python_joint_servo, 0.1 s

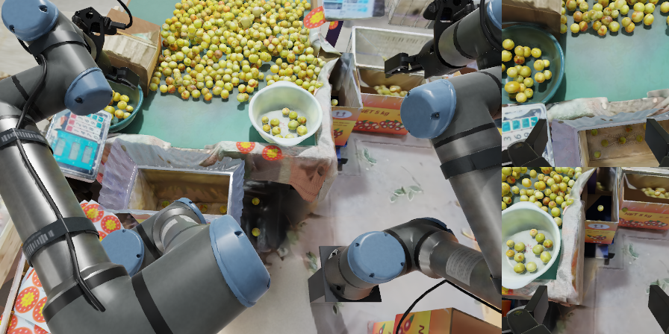R joints -72 -53 -111 -76 81 14, 374 -368 835, 52 1 -86, 0 -100 0, 88. L joints -53 -57 -117 -75 73 44, 399 342 766, 45 -3 -89, -18 -98 -6, 87. Camera -172 15 1333, 50 -2 -87, 0 -100 2
right.servo_j([-1.261, -0.923, -1.943, -1.324, 1.419, 0.250])
right.gripper.move(0.088)
left.servo_j([-0.927, -0.997, -2.034, -1.315, 1.277, 0.769])
left.gripper.move(0.087)

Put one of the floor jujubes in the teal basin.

left.servo_j([-1.131, -1.104, -2.159, -1.112, 1.357, 0.844])
